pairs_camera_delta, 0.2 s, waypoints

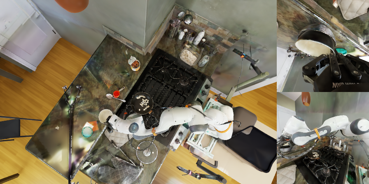R -255 243 1268, -67 5 74, 2 100 -6, 6. Camera 1540, 0 -22 -97

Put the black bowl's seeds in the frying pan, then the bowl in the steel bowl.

position x=-1 y=+1 z=+5 rotation rx=+0.5 ry=-0.4 rz=+0.6 grip=-6
